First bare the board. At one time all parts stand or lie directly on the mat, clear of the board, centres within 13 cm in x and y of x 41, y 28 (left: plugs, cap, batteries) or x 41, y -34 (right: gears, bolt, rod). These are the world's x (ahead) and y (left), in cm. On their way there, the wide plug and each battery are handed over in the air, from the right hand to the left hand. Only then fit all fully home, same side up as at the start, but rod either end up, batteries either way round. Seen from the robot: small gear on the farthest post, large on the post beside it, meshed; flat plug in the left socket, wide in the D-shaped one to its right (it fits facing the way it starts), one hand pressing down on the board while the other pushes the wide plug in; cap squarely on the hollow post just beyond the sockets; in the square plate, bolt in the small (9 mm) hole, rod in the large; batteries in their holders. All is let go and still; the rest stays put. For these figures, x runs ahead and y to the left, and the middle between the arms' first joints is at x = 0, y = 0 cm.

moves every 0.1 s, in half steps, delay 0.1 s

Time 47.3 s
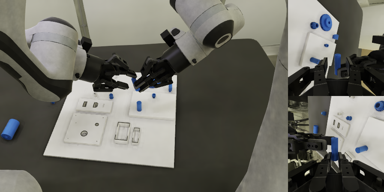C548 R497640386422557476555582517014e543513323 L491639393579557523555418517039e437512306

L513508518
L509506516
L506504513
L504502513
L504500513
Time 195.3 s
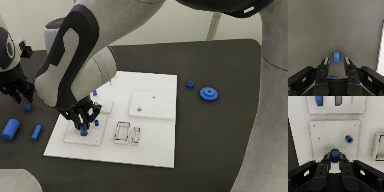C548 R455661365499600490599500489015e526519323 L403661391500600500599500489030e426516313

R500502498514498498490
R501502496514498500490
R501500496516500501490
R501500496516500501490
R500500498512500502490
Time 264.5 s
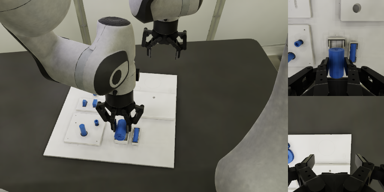C548 R517643424499600500599501489083e547516330 L484659362499599487599500490031e447511301

L502520514
L502518514
L502514514
L502514514
L502512514
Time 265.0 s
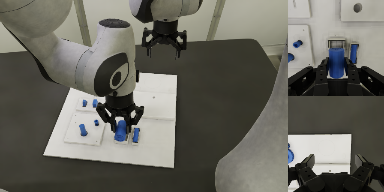C548 R517643424499600500599501489083e547516330 L484661362499599487599500490031e447512302

L502512514
L500512512
L499510508
L499506506
L500506502
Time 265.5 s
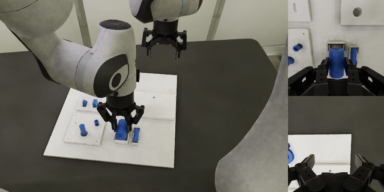C548 R517643424499600499599501489083e547516330 L485662364499599489599500490031e447512303

L500504498
L501504496
L501504496
L500504500
L502504502502502500490
L501504504
L501502506
L501500506
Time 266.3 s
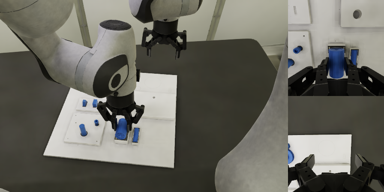C548 R517643424499600500599501489083e547516330 L485662365499600490599500489031e447513304

L503496509
L503494509
L501494506
L501494504
L499498504
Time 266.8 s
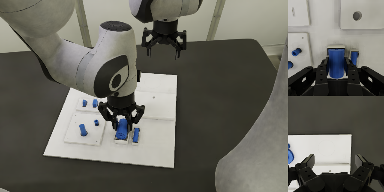C548 R517643424499600500599501489083e547516330 L485663365499599490599500489031e447513306

L499500504
hold
L500500500
L500500500
hold
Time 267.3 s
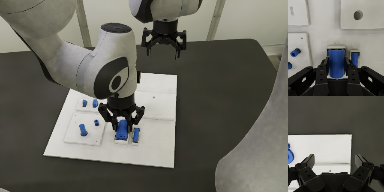C548 R517643424499600500599501489083e547516330 L485664365499599490599500489031e448514307

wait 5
L500500500508500499490
L500502500517500497490
L500506502523500496490
L500506502527500495490
L500506502521498495514
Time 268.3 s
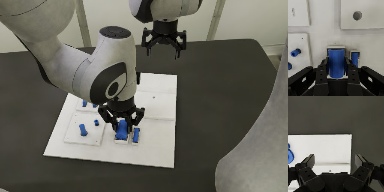C548 R517643424499600500599501489083e547516330 L485664365499600497599501489031e448513306

L500506502513498496513
L500506502506498499513
L500504500502500500506
L500478498
L502454498
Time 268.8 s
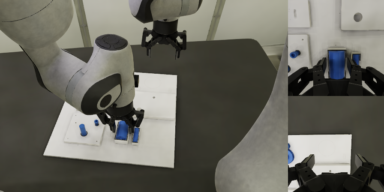C548 R517643424499600500599501489083e547516330 L485666366500600503599500489044e448513305

L502416500
L499384496
L489352506498502502507
L477332514498502502507
L462328532496502501516
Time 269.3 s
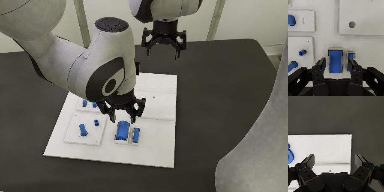C548 R517643424499600500599501489083e547516330 L485654368500600504600500491049e446510296

L452332543496504499511
L445340549494504499519
L445348551492504499511
L453364547490504498518
L462376542490504496509
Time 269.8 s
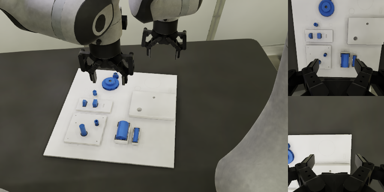C548 R517643424499600500599501489083e547516330 L476625380498600504600502491074e441506280

L477406527490504496510
L488432512490504496500
L499458496490506496500
L505476485490506496500
L507486481492506497500
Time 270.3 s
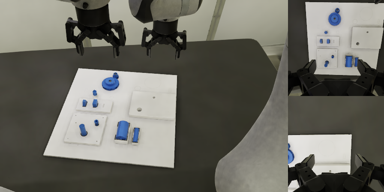C548 R517643424499600500599501489083e547516330 L471612388498600503600502492085e439506279

L507488481493506495500
L507488481493506495500
L507488481493506495500
L507488485494504497500
L504488490
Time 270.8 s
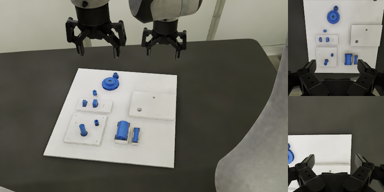C548 R517643424499600500599501489083e547516330 L471611387499600501600501490085e439506279

L501490492
L501494494
L501496496
hold
hold
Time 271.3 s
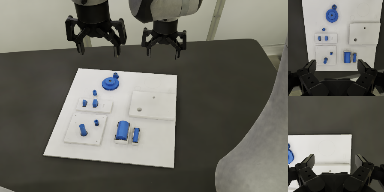C548 R517643424499600500599501489083e547516330 L472610386500600499599500489085e439506278

L498504498
L498504498
L498504498
L498504498
L498504498
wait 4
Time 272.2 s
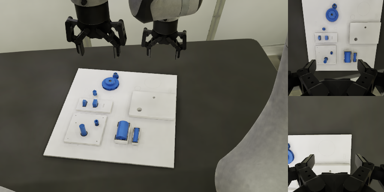C548 R517643424499600500599501489083e547516330 L472610385500600499599500489085e439506278

hold
hold
hold
hold
hold
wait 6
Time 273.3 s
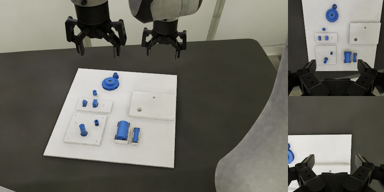C548 R517643424499600500599501489083e547516330 L472610385500600500599500489085e439506278

done
